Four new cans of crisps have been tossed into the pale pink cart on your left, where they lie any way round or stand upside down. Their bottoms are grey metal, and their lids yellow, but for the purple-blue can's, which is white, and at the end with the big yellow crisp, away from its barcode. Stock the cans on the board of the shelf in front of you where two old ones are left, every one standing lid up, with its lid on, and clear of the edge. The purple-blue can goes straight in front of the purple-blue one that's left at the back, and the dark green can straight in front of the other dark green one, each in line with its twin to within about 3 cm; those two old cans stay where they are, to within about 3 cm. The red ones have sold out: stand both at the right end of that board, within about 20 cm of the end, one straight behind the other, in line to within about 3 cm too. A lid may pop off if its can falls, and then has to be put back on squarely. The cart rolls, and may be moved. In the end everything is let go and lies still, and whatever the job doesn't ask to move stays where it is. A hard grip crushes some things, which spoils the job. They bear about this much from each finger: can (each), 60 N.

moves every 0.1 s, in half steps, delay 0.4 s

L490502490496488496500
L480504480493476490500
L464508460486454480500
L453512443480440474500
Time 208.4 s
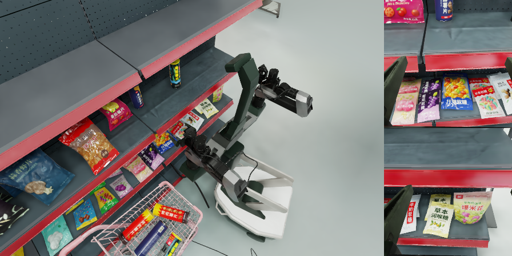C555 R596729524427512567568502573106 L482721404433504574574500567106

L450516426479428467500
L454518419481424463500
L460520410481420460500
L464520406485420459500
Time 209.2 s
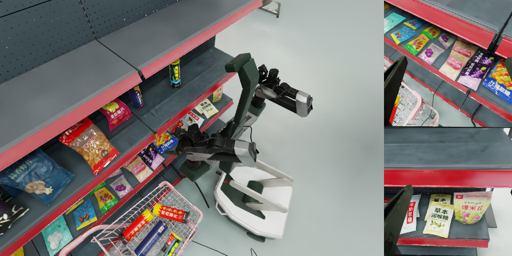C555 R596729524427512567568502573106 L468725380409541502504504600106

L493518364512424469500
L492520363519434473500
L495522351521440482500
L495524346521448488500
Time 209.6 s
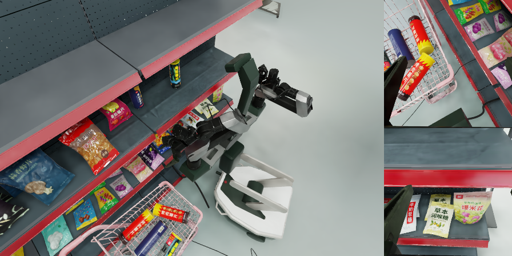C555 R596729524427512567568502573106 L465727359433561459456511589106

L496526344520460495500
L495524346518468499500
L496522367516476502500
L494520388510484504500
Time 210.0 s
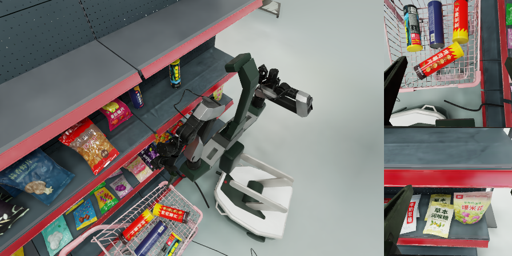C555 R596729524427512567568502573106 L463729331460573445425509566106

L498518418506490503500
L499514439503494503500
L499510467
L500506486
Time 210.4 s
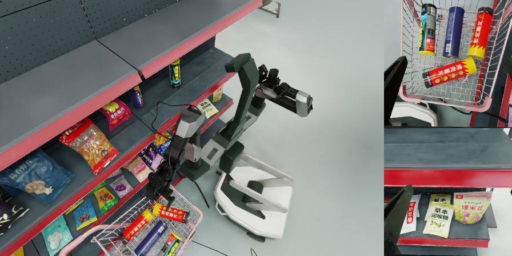C555 R596729524427512567568502573106 L461732306468578446416502554106

L500504497
L501504499
L501504499
hold
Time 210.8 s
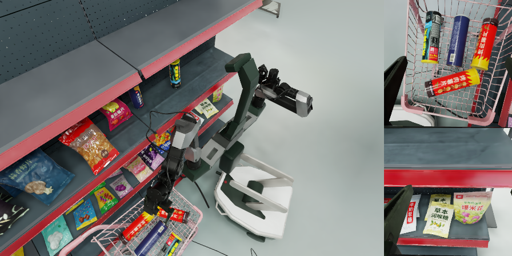C555 R596729524427512567568502573106 L461733298468578446414501552106

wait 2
L503514503503506492500
L504528507506514483500
L508554517510524470500
L510572524513534462500
L512588530519544456495
L514598534523550452495
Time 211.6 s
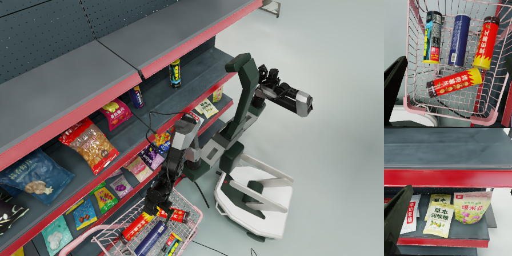C555 R596729524427512567568502573106 L461735298469580448417504556106

L515602536526552452500
L512600535527556456500
L515600536530558459500
L517600537530558462500
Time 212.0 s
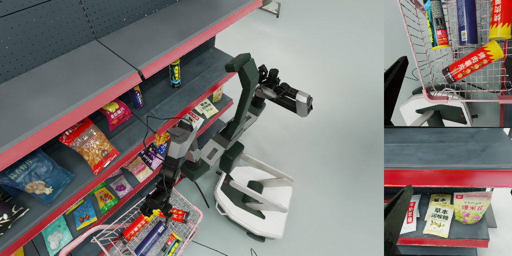C555 R596729524427512567568502573106 L464750303481591464442520579102

L518602536531556466500
L518602536533558468500
L517596531529548475500
L515590530526538480500
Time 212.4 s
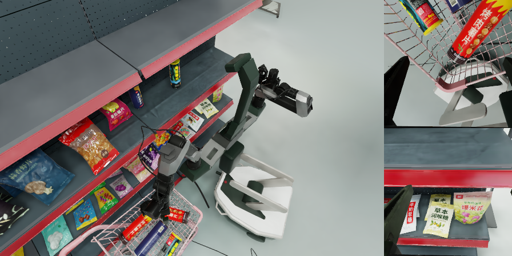C555 R596729524427512567568502573106 L467769309498599485486515598102

L513570519514522489500
L508554509506508494500
L507528504
L504510504
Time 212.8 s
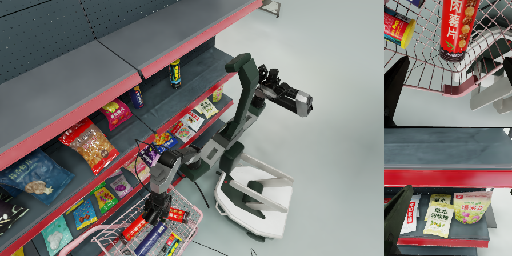C555 R596729524427512567568502573106 L470787315513599502522495597102

hold
hold
hold
L506522500
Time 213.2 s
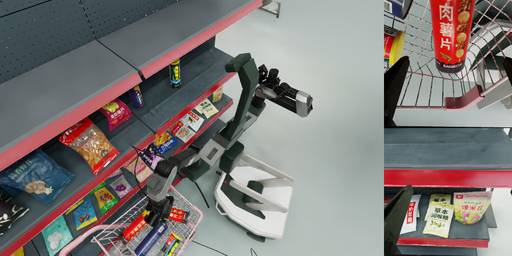C555 R596729524427512567568502573106 L471794316515599505525492596102

L510544499
L518578504
L524600507
L524594510
L521580513
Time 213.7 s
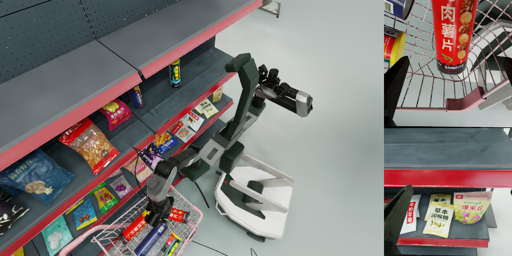C555 R596729524427512567568502573106 L471797315514599503526493596102

L514558509
L511544506
L507524504500500497460
L504510501499500499460
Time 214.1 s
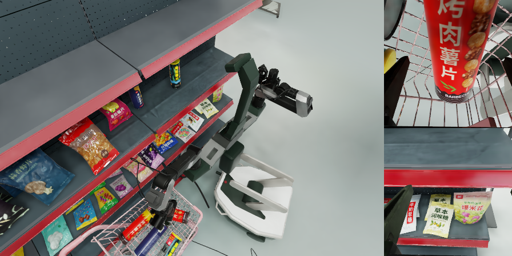C555 R596729524427512567568502573106 L474814316515599504526492596102

L500502500500500500460
L500500500500500500460
L500500500500500500460
L500500500500500500460
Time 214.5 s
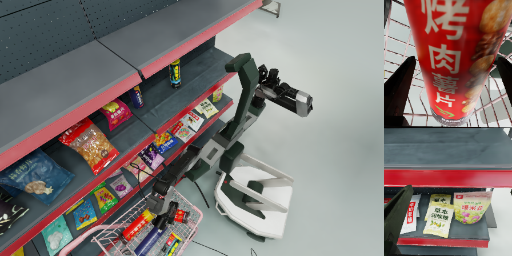C555 R596729524427512567568502573106 L476820317516599504526492596068

L500500500500500500460
hold
hold
hold
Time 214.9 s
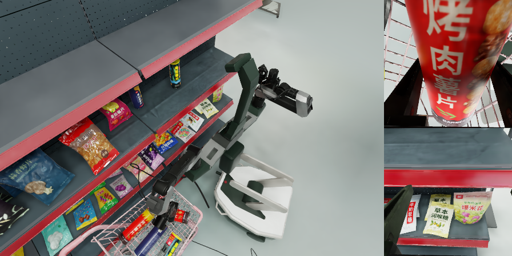C555 R596729524427512567568502573106 L475820317516599504526492596066

hold
L500480500
L500458500
L494420497499506501490
L490392493494514503490
L483366503484516510490
L479354512479512515490
L475358549481498521490
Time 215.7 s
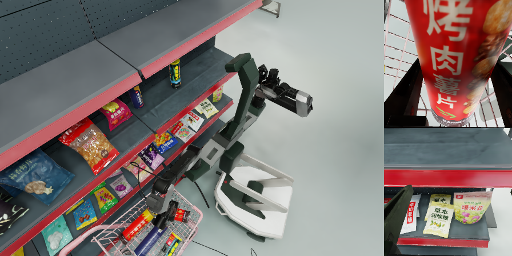C555 R596729524427512567568502573106 L476814318516599505527491596066

L475370575484482527490
L475386603493490527490
L473398613494500525490
L472406620494512528490
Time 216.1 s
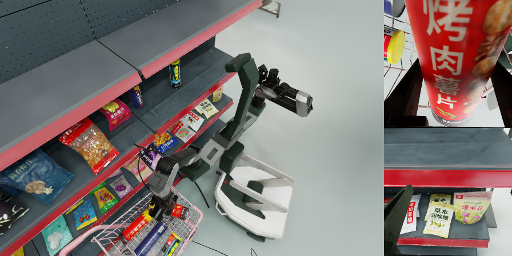C555 R596729524427512567568502573106 L473788321508599494532503595066

L470412621494522531490
L470416621494534534490
L470420621494542537490
L476424621497550540490
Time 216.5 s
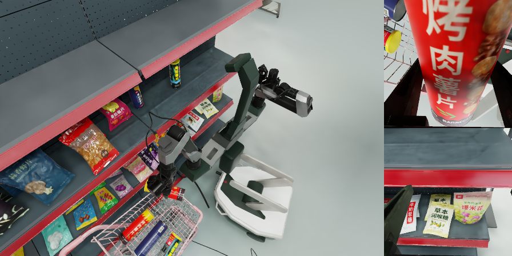C555 R596729524427512567568502573106 L468769343492599492526510596066

L480426620500558540490
L493434619505560537490
L501438622512562535490
L516444625522560529490
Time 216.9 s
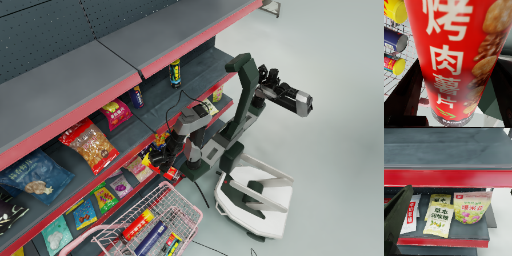C555 R596729524427512567568502573106 L463754367468595495546520586066

L528448626529558522490
R490494496500494500500 L541454625532558513490
R482486490497486500500 L548456624535560507490
R468476484496476499500 L557456621535562502490
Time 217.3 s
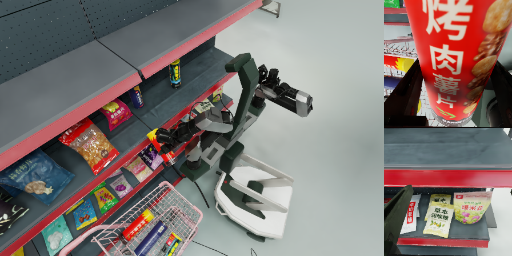C555 R596729524427512567568502573106 L464744391452586519571525565066

R455464477494466500500 L562454618533560499490
R441454471494456500500 L569454620530560496490
R430448462494448500500 L576454621528562495490
R423444458493446501500 L582454621526558495490
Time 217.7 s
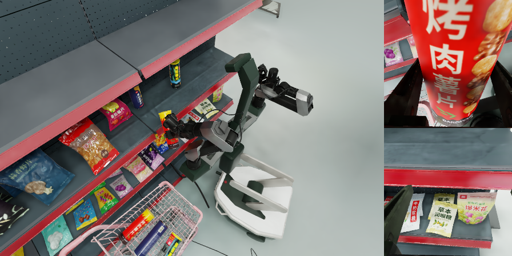C555 R593727522421513560561503579106 L473736414464575555591516539066

R423442458493448501500 L585452621524554493490
R421440457493450501500 L589450623524548493490
R420438461494454503500 L591452624523544492490
R417438452497452506494 L593452624524540493490
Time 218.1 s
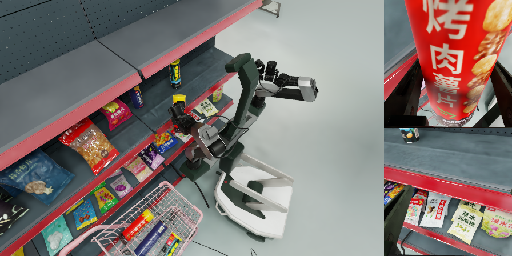C555 R580717515406514531532507595106 L488727437493563577600508503066

R417440455499454507494 L592452625524534490490
R417444455499458507500 L589454620526528489490
R420448461499466507500 L586454614526526489490
R428462464500472508500 L571462593521520490490
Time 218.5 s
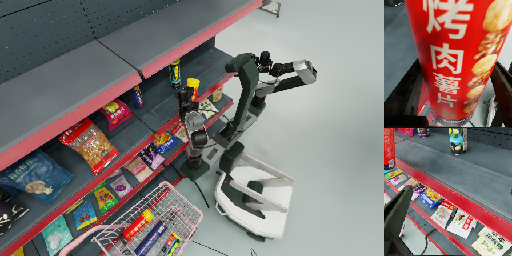C555 R565705506401511497498510599104 L505718461520549585597505475066

R437472470499480507500 L557468576518514493490
R451488478500490503500 L542474554514510494490
R462494484 L533478543513508496490
R480498491 L520484523509504497490
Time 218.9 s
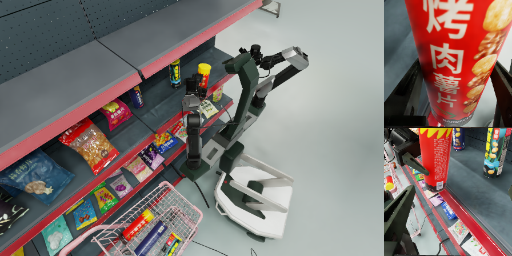C555 R550694498404505472473510596101 L521710482537534586591503460066

R493498496 L510488510504502499490
L503488503
L503488503
L501490501
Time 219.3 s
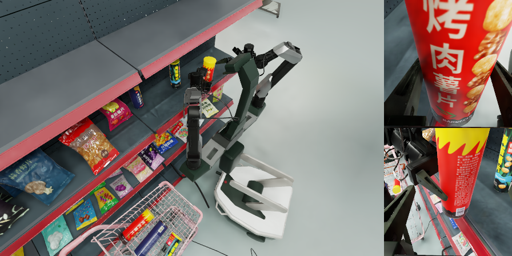C555 R542693495405505468468510594101 L527707490542528586590503456066

L503490500
L501492501
L501492501
L500494500
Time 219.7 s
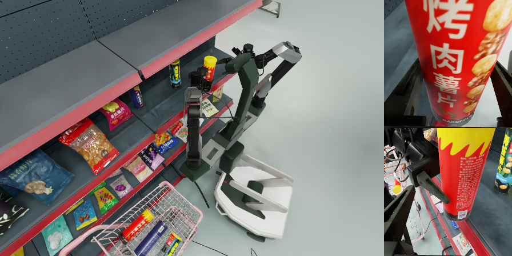C555 R542693495405504468468510594101 L527707490542527586589503455066

L500496500
hold
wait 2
R484502496
R468502493
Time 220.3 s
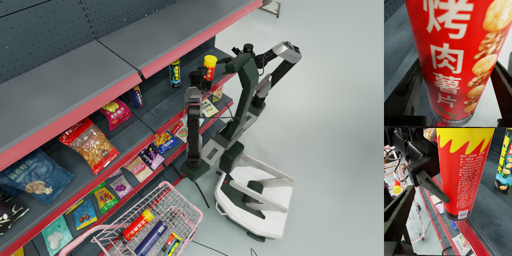C555 R542693495405504468468510594101 L527706490542527587589504455066

R446506485
R437508481
R441508480
R451506481
R463504485
R470502487
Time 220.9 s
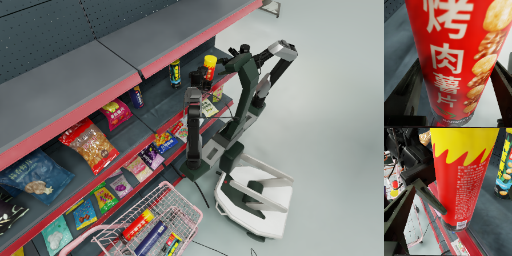C555 R533693493405504468469509595101 L527706490542527587589504455066

R483502494499500499460
R494502497499500501460
R499502499499500501460
R500504500499500499460
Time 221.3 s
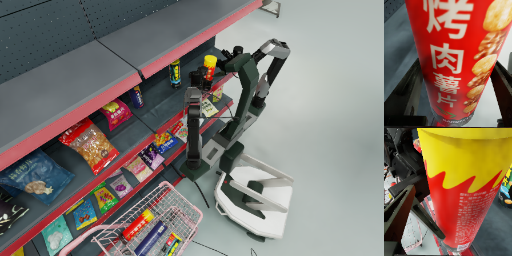C555 R525694490405504468468509594101 L527706490542527587589504455066

R500506500500500497460
R500506500500500497460
R500506500499500499460
R500504500
